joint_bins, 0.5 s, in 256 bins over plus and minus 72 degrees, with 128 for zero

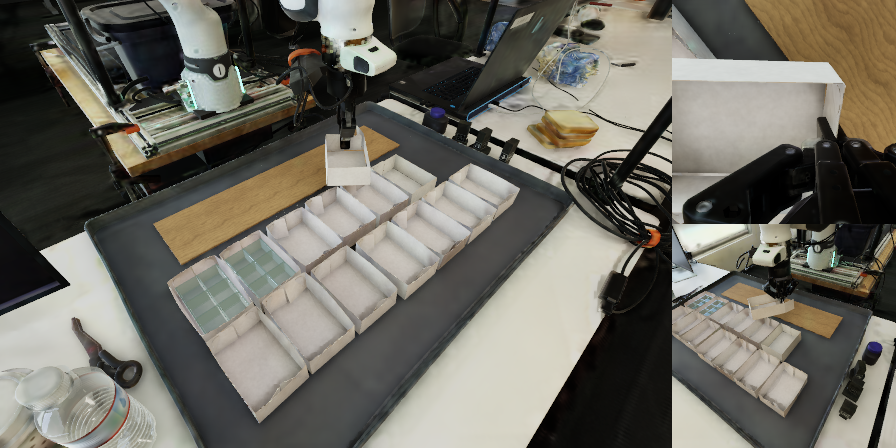R joints 16 10 -8 -142 3 154 -46, 472 65 84, 0 0 -100, -79 61 0, 2. Camera 919 -362 469, -52 47 -72, 66 75 1

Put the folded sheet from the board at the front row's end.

135 144 141 154 121 117 107 0
